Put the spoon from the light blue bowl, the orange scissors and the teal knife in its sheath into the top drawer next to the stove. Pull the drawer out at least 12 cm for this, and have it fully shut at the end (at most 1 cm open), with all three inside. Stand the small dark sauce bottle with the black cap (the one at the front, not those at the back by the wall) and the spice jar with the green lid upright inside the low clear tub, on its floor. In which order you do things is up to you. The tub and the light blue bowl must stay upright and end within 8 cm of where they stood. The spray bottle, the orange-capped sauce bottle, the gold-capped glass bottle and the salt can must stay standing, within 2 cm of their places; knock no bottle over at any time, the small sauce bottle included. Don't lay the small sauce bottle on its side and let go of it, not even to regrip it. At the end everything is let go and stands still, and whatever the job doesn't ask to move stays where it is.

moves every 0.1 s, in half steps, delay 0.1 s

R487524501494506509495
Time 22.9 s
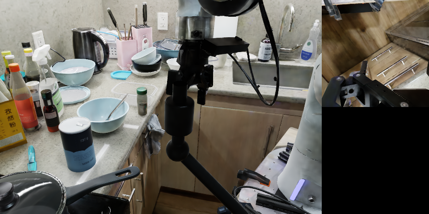C529 R519578385499599483429487431088e625474352

R473548502487512520495
R452586505478522536488
R439616509471526547492
R432640511465532554485
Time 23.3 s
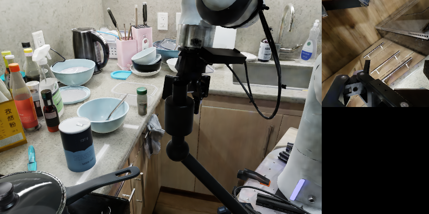C529 R514585385485596477426474438077e623473356

R429656517463534555491
R423666524463536555484e255476629
R411678531464540558491e202506613
R397694540465546566484e156546609
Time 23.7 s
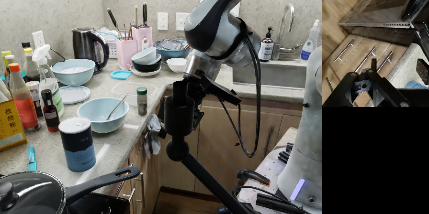C529 R506601382458583462429444456059e608468370

R376710550463554574490e114596618
R361724561463560582484e091658633
R352740581466566585491e087730650
R365740599475564576488e129770652
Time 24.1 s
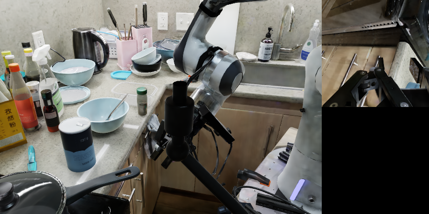C529 R496616377434559452441421483040e578472380

R392742599479560565494e185802652
R441714579486544542500e267762624
R485684548491528521500e342710589
R506630518496514507500
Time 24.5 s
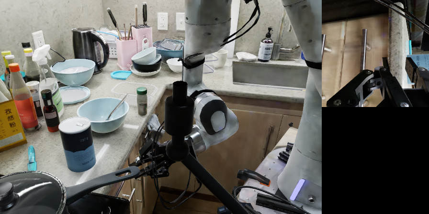C529 R480636388411530467466406505031e543495394

R492560508501506506500
R477508509503502507500
R475486511503502507500
R483482511
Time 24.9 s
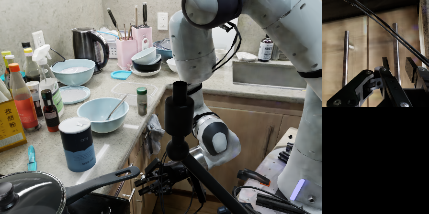C529 R482649389409528469468406507031e532511400

R492486508
R499490504
R503496503
R504498499
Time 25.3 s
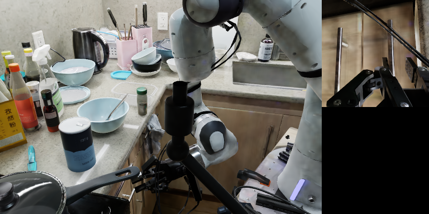C529 R479648390408527470470405507031e533511400

R507500497
R505500497
hold
hold
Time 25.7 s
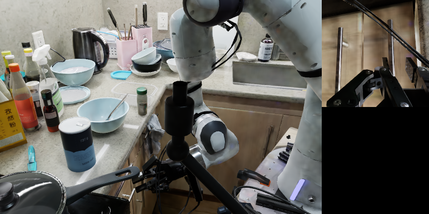C529 R480648390408527470470405507031e533511401

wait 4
R481506504
R463514510
R444520512
R431528515
R431536513
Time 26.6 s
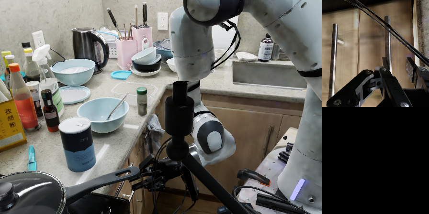C529 R476647391408526471472404506031e533511400

R436540510495498495500
R456540504495498495500
R473536500495498495500
R475530501495498495500
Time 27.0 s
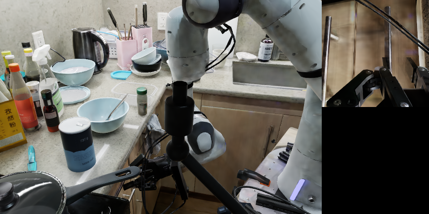C529 R469648393408526471472404505031e532512400

R482526500495498495500
R486524499495498495469
R488522497495498495469
R490518498495498497472
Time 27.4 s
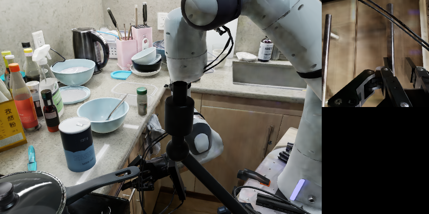C529 R468650393408527471470405505023e531513400

R488510497496498499482
R488504499498500500488
R488504499498500502488
R488504499498500502488
R488504499
R488504499
R488504499
R488504499
R510504494495500493490
R533504489493500484490
R568504481492500472490
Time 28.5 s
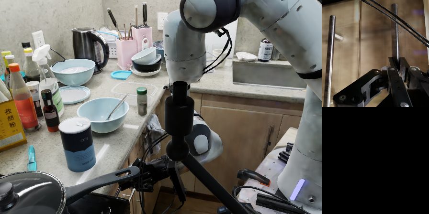C529 R468652393408528471469405507012e531513400

R603506472490498461490
R636506463489498450490
R664506455488498446490
R679506452486496444490
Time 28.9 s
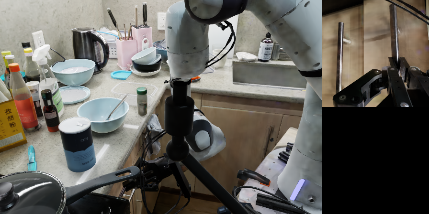C529 R473651392412538470458410511012e533508397

R686508450487496442490
R688508450487496442490
R686508450487496442490
R681510453486496445490
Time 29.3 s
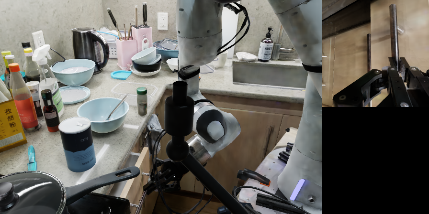C529 R491651388423555468439423516012e539498393

R677510454487496448490
R659510458489496459490
R642510462493496468490
R611510470495496478490
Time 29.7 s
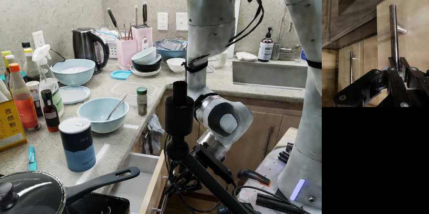C529 R507651384434566465426436519012e545491391

R588512475496496483490e510494509
R570512479497494485490
R561512483497494487490
R540512486497494487514
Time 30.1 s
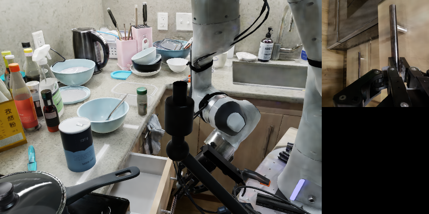C529 R512651382436568465424438520012e546490391

R520512492497494487512
R520512492497494487512
R514506493497494493500
R516504491497496495500
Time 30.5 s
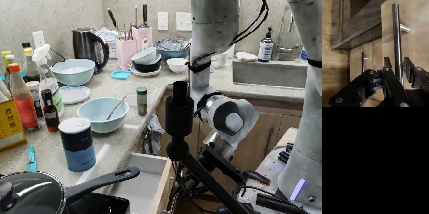C529 R513652382438570464422441520024e546490390

R521502490497496495500
R521502490497496495500
R519502490499494496500
R516500491
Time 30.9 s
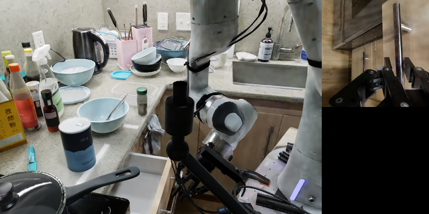C529 R513652382439571464421442520024e546490391

R514500493
R514500493
R514500493
R514500493
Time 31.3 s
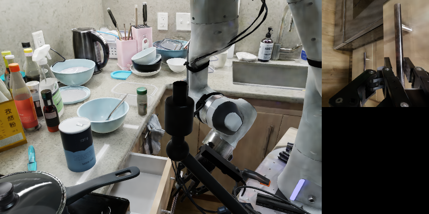C529 R513652382440571463421442519024e546490391

R514500493
R512500494
R510500494
R507500495
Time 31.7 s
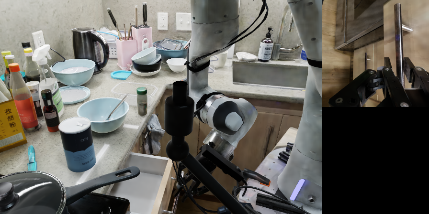C529 R514652382440571463420443519024e546490391

R503500497
hold
hold
hold
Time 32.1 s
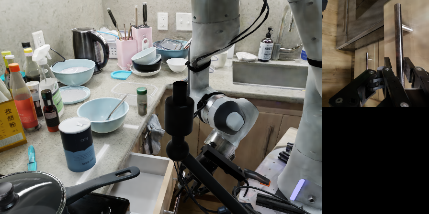C529 R515652382441571463420443519024e547489391

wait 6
R512478494
R525458491
R531416491500502490500
R532378495501506478500
R518332502504510462507
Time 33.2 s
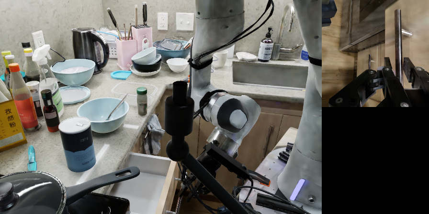C529 R519650380445574461417447517024e552485389

R494294509506514456507
R482280541512506458514e834404391
R486278573516498456509e828442392
R498314629522482468518e749466425
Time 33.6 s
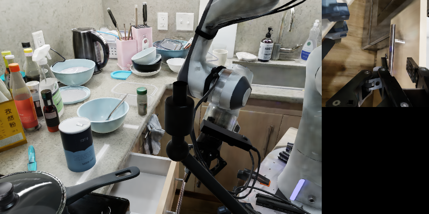C529 R523632379464584460407466513037e576471378

R510348681526464477512e672482457
R525382727530448486521e597492489
R536410756528434492512e532498520
R542434776524426495520
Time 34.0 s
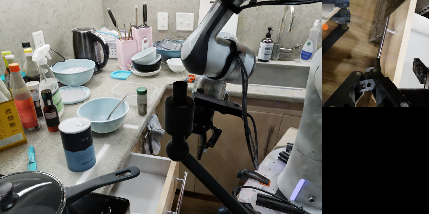C529 R521617392476590463404472495057e595467374

R545454781519424498511e440510577
R540474765512426501514
R529496732508428502507
R518508709506428501509
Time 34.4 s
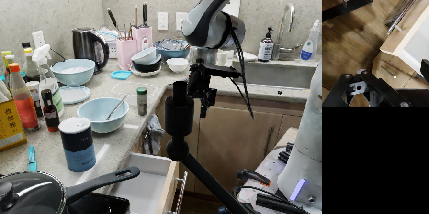C529 R529608429489595470414476455076e594468380

R514508702506428501500
R516506702506428501506
R521500708506428501500
R524498711505430503500
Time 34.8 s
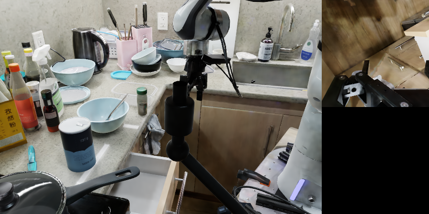C529 R531609457499597474438479424084e581472393

R526496711505430503500
R526496711505430503500
R528496711507430504500
R526494711507430504500
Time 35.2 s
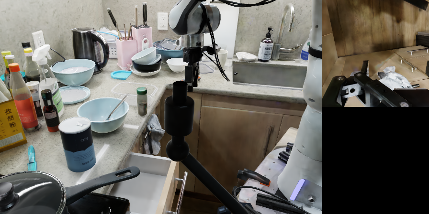C529 R535609485505598481471484406086e573479405

R528494711508430502500
R526494711508430502500
R524494711507430504500
R522496710507428504500
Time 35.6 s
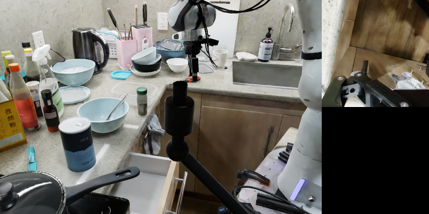C529 R539608513509599491507490401086e569489418

R524496711507428506500
R523496706507430506500
R522496702507432506500
R519496681507440504500
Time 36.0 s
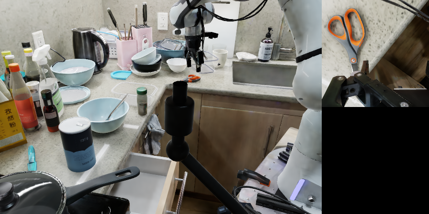C529 R542608541508600500543496410086e569503432

R515498659507448504500
R508500610503466503500
R501498568502480502500
R497496538500490502500
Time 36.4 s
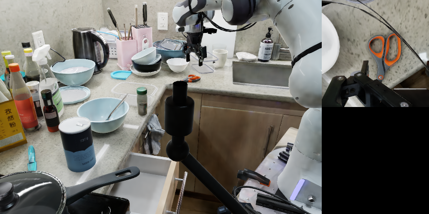C529 R545608561507600505563500422086e572520443

R495492521500494502500
R497488514
R502486509
R502486509
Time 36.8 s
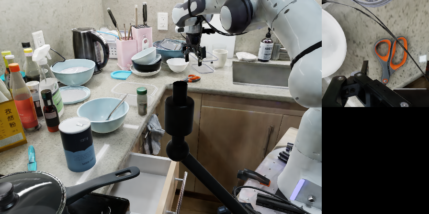C529 R544609563507600505565500424086e572525445

R500486510
R496488507
R493492503
R492498500
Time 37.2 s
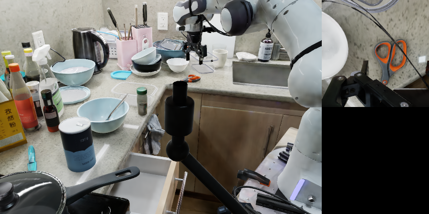C529 R545608564507600505566500425086e573527446

R495502497
R497502497
hold
hold
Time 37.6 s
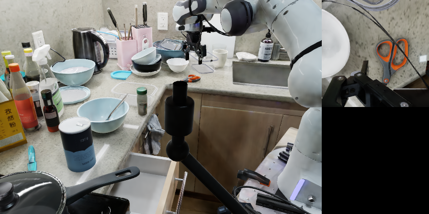C529 R545608564505600505566500425086e573527446

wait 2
R503524497
R503546495500498498500
R505572495
R505590497502496500500
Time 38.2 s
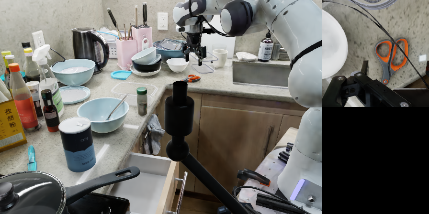C529 R545611564505600504566500425086e573528446

R502586498
R502576498
R500558500
R500546502
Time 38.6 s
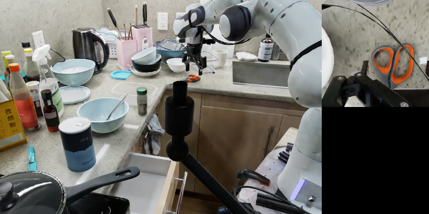C529 R546624563506600504567499425086e572532447

R497536503
R497530505
R497520505
R497510505
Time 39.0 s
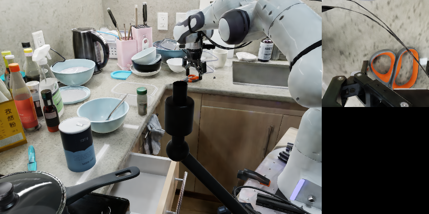C529 R546629563506600504567499426086e572534448

R496504507
R496500507
R496500507
R496500507
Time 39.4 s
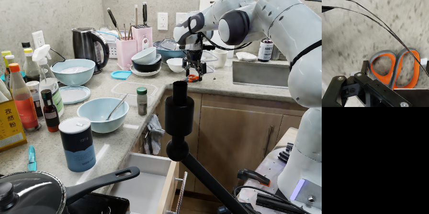C529 R546630563506600504567499426086e572535448

R497500505
hold
hold
hold
